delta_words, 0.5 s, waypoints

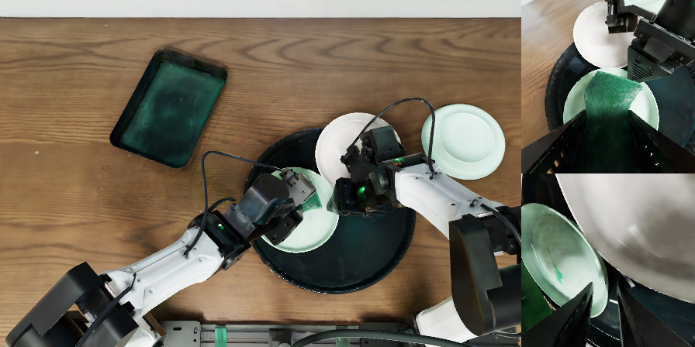R 153 879 235, -40 92 0, 92 40 2, 31. L 49 820 227, 52 73 44, 64 1 -76, 52. Camera 905, -1 94 33, 100 1 0

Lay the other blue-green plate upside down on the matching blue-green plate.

R right 2 down 3 near 2 tipnear 1 cw 1 open 1 L right 1 down 8 away 1 tipleft 1 close 3
